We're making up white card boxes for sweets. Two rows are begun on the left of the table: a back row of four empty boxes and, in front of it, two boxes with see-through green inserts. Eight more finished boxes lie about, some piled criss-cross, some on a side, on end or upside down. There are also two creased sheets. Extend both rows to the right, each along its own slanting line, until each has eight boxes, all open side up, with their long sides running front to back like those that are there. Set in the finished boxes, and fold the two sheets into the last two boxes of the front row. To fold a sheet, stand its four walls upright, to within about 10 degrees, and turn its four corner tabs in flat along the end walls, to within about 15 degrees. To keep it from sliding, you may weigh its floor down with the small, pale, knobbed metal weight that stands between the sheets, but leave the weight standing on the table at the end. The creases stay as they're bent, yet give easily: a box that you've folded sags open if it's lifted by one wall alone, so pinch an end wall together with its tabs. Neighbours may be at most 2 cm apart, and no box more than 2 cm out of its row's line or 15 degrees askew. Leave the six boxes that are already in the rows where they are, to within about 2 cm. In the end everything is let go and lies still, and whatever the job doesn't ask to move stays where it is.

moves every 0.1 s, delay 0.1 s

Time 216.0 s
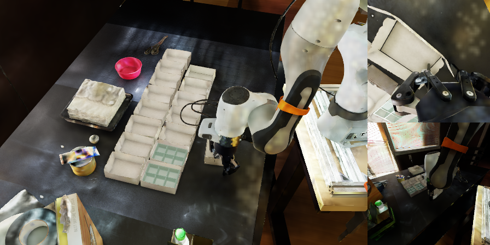C549 R534727391498600500547501411048e600570404

R498498501500548498478
R499499499499547498477
R500500498499545498486
R499501501500532497479
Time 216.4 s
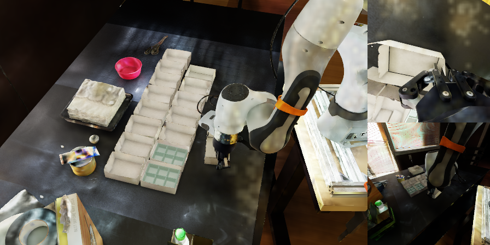C549 R533726393497600500506500400018e601570402

R498502504500519497486
R498503503500510497493
R498503501500506497500
R499503498500505497519
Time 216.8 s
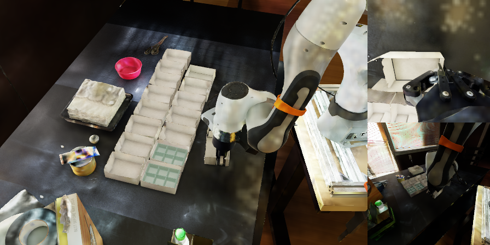C549 R532726394497600500487500401002e602569401

R500504497500504497519
R500494497500504497532
R500484497500504497522
R499468496500503498514
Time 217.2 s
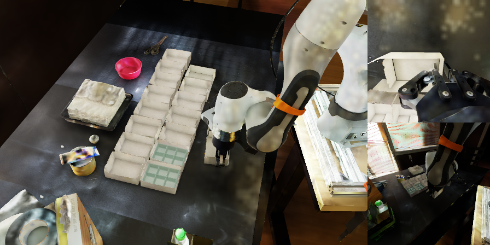C549 R532725395498600500485500401027e603569402

R500454495500502498505
R501461504499497498516
R504473514499492498515
R506488541499480498527
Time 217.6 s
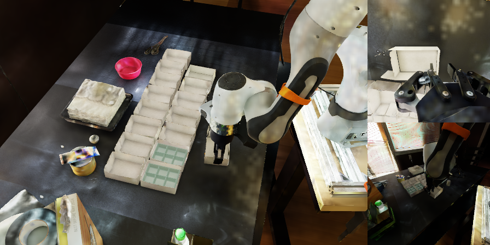C549 R530716395498600501486500401045e608565404

R506498564500470498519
R505501580500463498531
R502501585500460499525
R501499566499466500519
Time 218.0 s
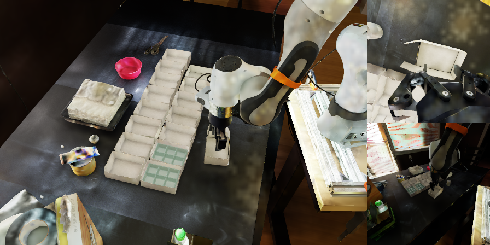C549 R531715413500600501514501401072e607563411

R501498546499473501509
R501497520499482501500
R501497504500489501500
R501498496500494501500
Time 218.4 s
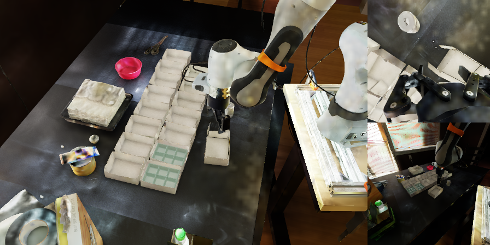C549 R531716430501600500537500407086e605563418

R501498495500496501500
R501498497
R500497499
R500497499
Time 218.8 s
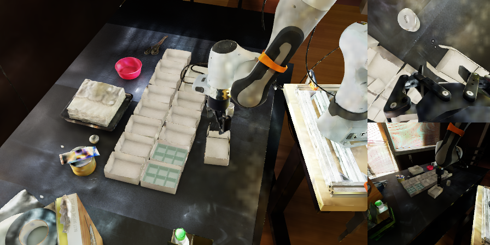C549 R531716428501600500541500409086e605563418

R500498500
hold
hold
hold
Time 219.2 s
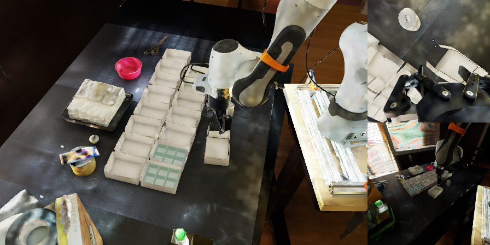C549 R531715428500600500542500409086e606562419

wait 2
R497502503
R495503506500498500500
R494504507
R493505507500497500500
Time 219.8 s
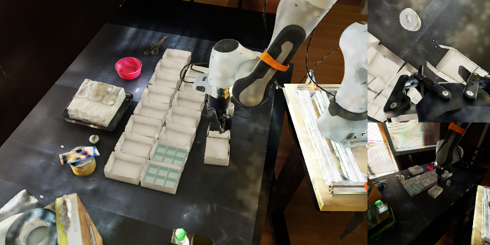C549 R531715429500600500543500410086e606562419

R493514505
R493522502
R494535501
R494545501
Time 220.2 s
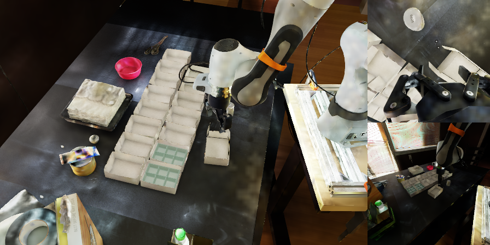C549 R531717430499600499545500411086e604563420

R493542501
R492537502
R491525501
R490516500
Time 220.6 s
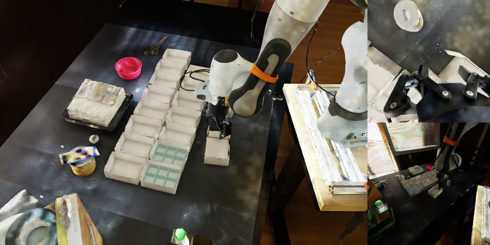C549 R532726430500600500546500411086e597568418

R493508499500495500487
R496503498499489500487
R499500497499490500474
R502498497500493500484
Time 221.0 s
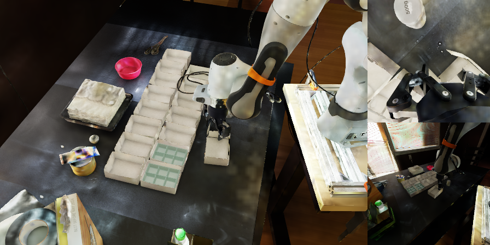C549 R531728430500600500551500414073e595569418

R503496497500511500465
R505495495500527500474
R505496494500541499469
R505496493500548499478
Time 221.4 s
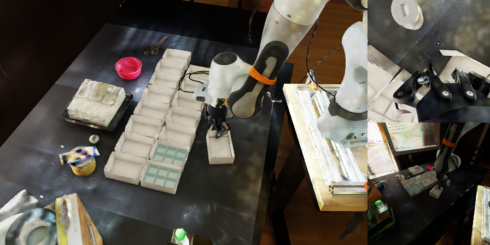C549 R531727430499600500542500409040e596569418

R505498492499548499476
R506499491499545499485
R507500490499531498478
R507501490499519498484
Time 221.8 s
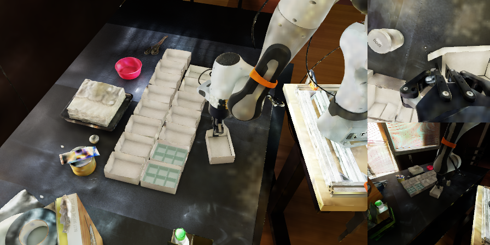C549 R532726428498600501499501400012e598569414

R506501492499510498493
R505501495499507498500
R504501497499505498534
R504501497499504498534
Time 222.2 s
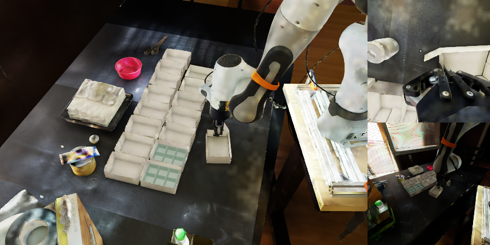C549 R533726427498600501490500400004e598568412

R504489497499504498531
R504476496499504498522
R503463496499503498515
R504454495499502498506
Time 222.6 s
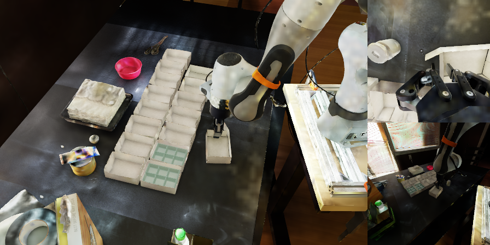C549 R533723427499600501488501401035e600567412

R508465496498510499521
R512479498498519499519
R518493503498534498534
R521501507499546498525
